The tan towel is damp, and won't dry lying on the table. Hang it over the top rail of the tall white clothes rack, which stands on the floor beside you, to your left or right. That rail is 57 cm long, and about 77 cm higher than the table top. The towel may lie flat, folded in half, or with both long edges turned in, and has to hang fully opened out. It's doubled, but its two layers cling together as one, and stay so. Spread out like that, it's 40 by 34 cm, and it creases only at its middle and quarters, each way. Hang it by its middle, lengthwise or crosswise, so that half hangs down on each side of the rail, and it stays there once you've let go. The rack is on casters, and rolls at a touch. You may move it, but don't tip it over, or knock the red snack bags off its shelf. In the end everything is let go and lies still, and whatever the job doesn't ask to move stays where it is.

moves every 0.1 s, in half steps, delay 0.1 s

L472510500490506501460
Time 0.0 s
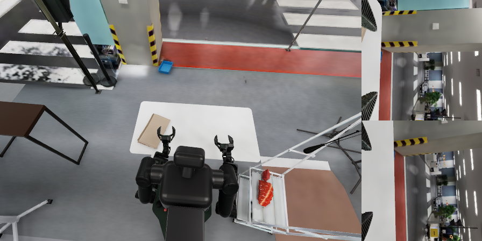C560 R593813404499513599600505501095e572792257 L472810424499502600600500501093e444796277

L443520497480510505460
L433512497483508506460e407482500
L437512496480510505460e398476505
L435516497479514507476
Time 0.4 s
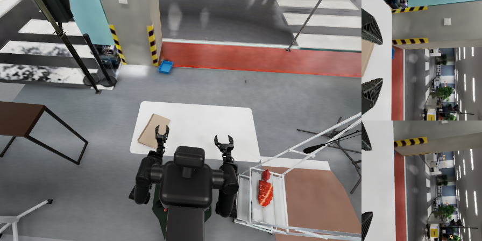C560 R593813404499513599600505501095e572792257 L460815423507517598600502493045e432793276

L439510498483512506486
L435514498481510507495
L433518497479512507500
L435512498483510506500
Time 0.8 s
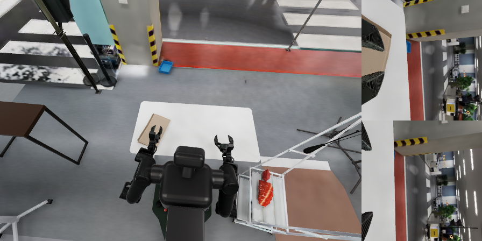C560 R593813404499513599600505501095e572792257 L447819422514532594599504484036e419788278

L433514499481510507500
L431518499476512505500
L434512501481508507500
L434514503483508506500
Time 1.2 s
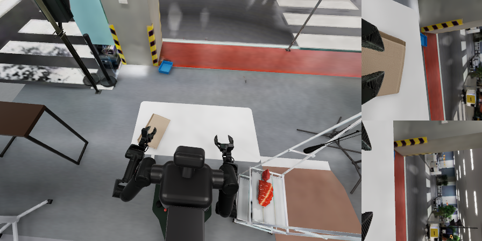C560 R593813404499513599600505501095e572792257 L436823422520546586597503476036e409783282

L433520499478512505500
L432518501480510505500
L434522503483508506500
L437532500482508504500
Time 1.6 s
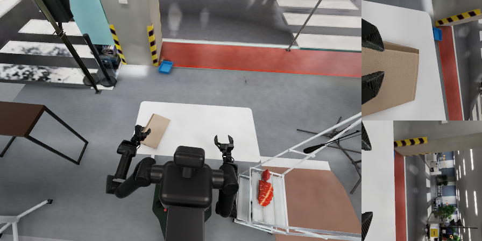C560 R593813404499513599600505501095e572792257 L425827421525557578595502468036e402778287

L442530502482508504500
L464518503490504503500
L476516503494502503500
L480524499492504501500
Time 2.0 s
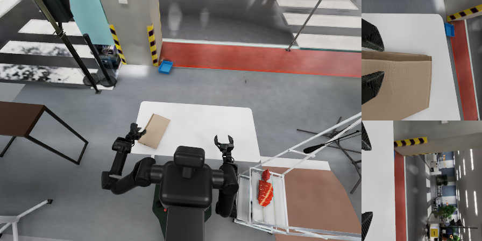C560 R593813404499513599600505501095e572792257 L417833421527565572593501464036e397773292

L476522499492504501500
L478518501494504501500
L484516500
L486512500496502503500
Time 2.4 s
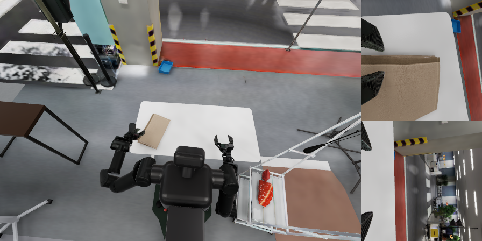C560 R593813404499513599600505501095e572792257 L413836421528567569593500462036e395772294

L490512499
L488508502496502501500
L488512500
L488508502496502503500
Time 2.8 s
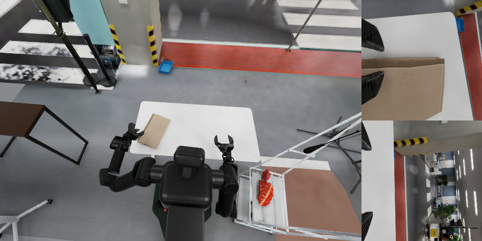C560 R593813404499513599600505501095e572792257 L411838421528569567592500461036e395771296

L494506501
hold
hold
hold
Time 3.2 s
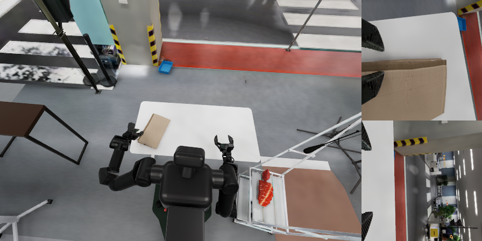C560 R593813404499513599600505501095e572792257 L410840421528570566592500461036e395771297

hold
L500506500500498500500
L502512502
L502512502502496498500
L502512502
L502514502500496500500
L502514500
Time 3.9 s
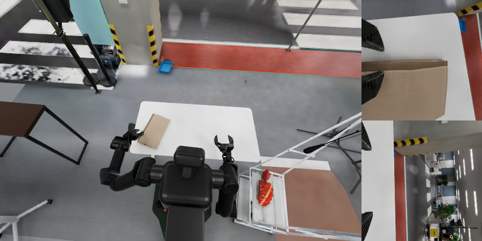C560 R593813404499513599600505501095e572792257 L411842421527570567593500463036e395772297

L502512502
L500514502500496498500
L502512502
L502512502
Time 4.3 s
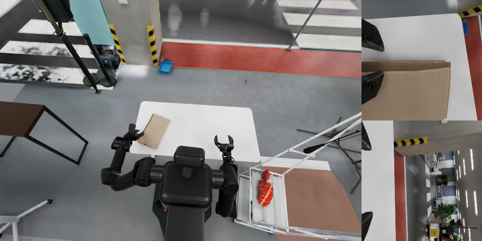C560 R593813404499513599600505501095e572792257 L411844421526570567593499464036e396773297

L502514502
L502512500
L502512500
L500512500
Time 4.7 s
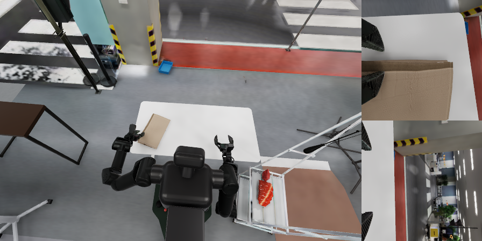C560 R593813404499513599600505501095e572792257 L411846421526570567593500464036e397774297

L502510500
L502512500
L502516500
L504514497
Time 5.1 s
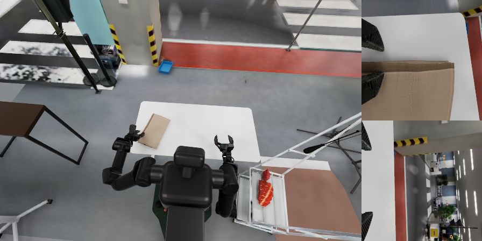C560 R593813404499513599600505501095e572792257 L411848422526569567593500464036e398775298

L500500500
L500500500
hold
hold
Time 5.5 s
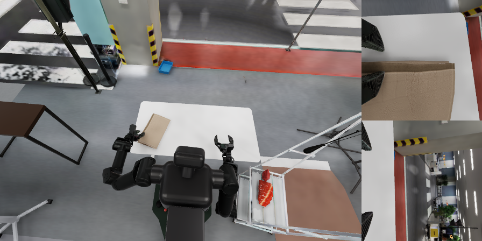C560 R593813404499513599600505501095e572792257 L411848422526569567593499464036e398775298

hold
L500502500500500500464
L500502500500500500464
L500502498500500500473
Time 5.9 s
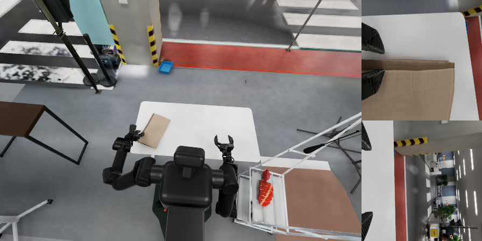C560 R593813404499513599600505501095e572792257 L411848422526569567593500464010e398775298

L499504496500500500491
L500504498500500500491
L500502498500500500491
hold
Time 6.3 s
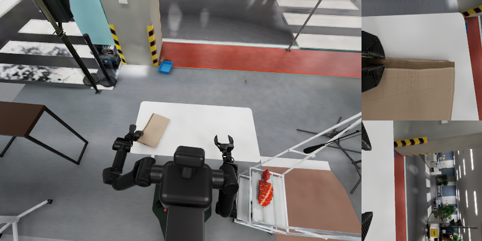C560 R593813404499513599600505501095e572791256 L411848422526569568593500464010e397775297

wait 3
R493496495493502507479 L511474494506506511491
R485490490486502514479 L521446491511512521491
R487482490491502511482e534486481 L522444497510514517491
R489482489491502511491e546484482 L520440499513514519491
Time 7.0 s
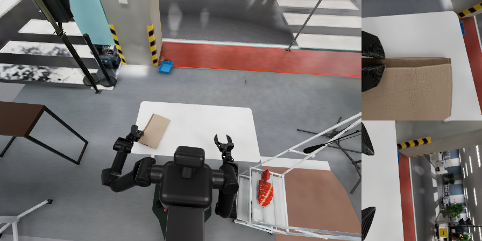C560 R591812403500518598599512498076e573791255 L413842420523569569591510459010e396772294

R480492487485500512500 L522432497513514522491
R481486492489500510500 L524440497512512517491
R487484492491502511500e535490493 L522440497513514519491
R486486488488502516500e544488494 L524432495513516522491
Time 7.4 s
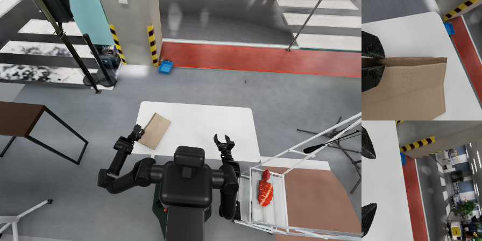C560 R588811401499527596598522495075e578789253 L416832419520567572585525453009e392768291

R485490490489500508500 L522440499512512517491
R487486492489502510500 L528442496512512517491
R483484490486502516500e529496508 L533436494515516522491
R491482495491502509500e539492505 L530444498514514516491
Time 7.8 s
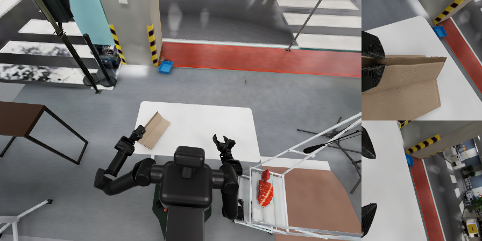C560 R584809398496537593595531491075e583788254 L421820417517563576575541449009e390763288

R491484493491500507500 L537454491514512516491
R482488488486502514500 L547448488519514520491
R491482495491502509500e518500512 L545456490514514514491
R491482495493502511500e526498513 L545462488514514512491
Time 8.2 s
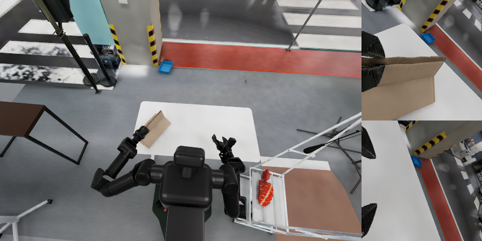C560 R581807396493544589592538488075e587788256 L428812415516557581564556448009e388759285

R489488489488502514500 L552456485518516518491
R491488493489502510500 L552464485514514512491
R494480497491504509500 L554466485514514512491
R485484490488504514500e525500521 L558460484520516517491
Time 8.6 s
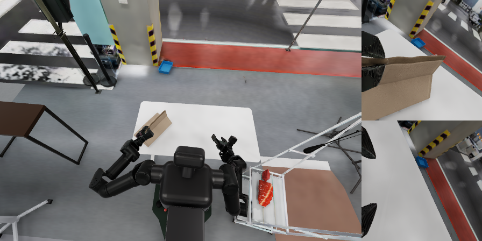C560 R578805394491552585587545482075e590789260 L436805412517549585552569450009e386755284

R489484495491502509500e534492512 L552468485514514512491
R491490493489500510500 L554472483512514513491
R485490490486502514500 L560460484518516518491
R493490495491502509500 L556468484514514512491
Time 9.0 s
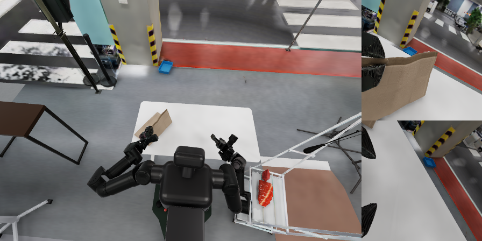C560 R575803392487558581583551477075e594789263 L445800409519543588541578453009e385752286

R491490495491502509500 L559478490511512509491
R489492489486504514500e524494517 L570474495515514510491
R491490495489502511500e524494515 L566474497513514506491
R491494495491502509500 L567482503509510505491
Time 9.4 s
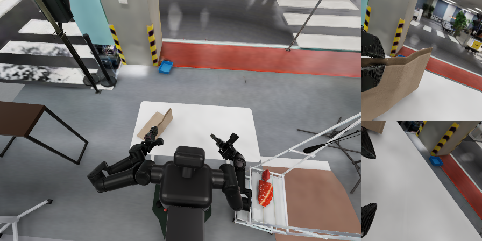C560 R573801390483563576578556471075e596789267 L456797408523538590532584456009e384752295

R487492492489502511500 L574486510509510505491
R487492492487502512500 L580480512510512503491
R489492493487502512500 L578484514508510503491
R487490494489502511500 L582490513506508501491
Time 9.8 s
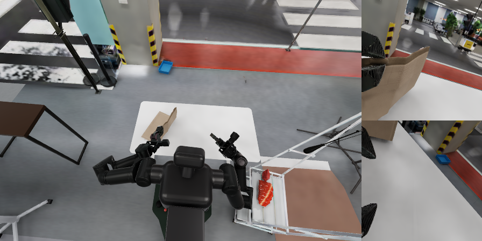C560 R570799388478567571572560465075e599789270 L470797410526535590526587459009e388759305

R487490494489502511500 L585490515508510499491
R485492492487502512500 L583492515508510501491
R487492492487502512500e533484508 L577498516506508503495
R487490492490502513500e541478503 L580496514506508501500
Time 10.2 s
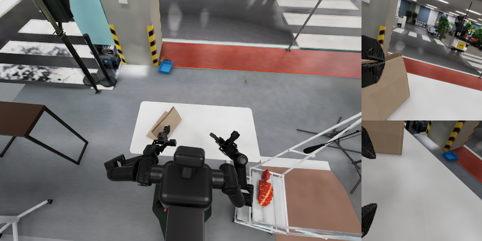C560 R567797386473571565565563459075e602788272 L485796412530531590522590462000e396770313

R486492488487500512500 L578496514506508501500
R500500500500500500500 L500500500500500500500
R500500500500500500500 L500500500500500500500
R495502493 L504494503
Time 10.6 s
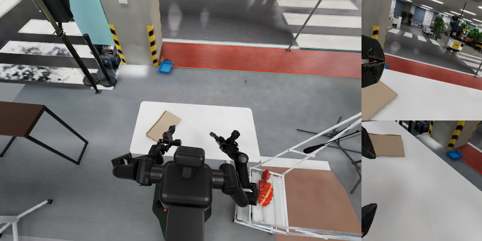C560 R566797385470572563563564457075e605786273 L489797413531531590521590462000e400775317

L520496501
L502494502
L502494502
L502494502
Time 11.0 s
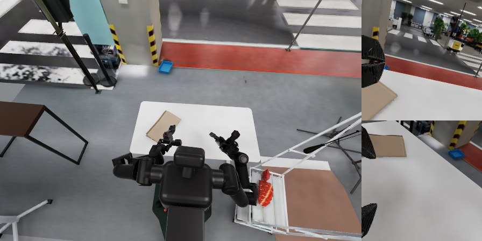C560 R566797385470572563563564456075e605786273 L490797413531531590521590462000e400775316

L477510511490496489535
L455526522481490480535
L453514522488490487529
L452518520488490487512
L447530523481488480500
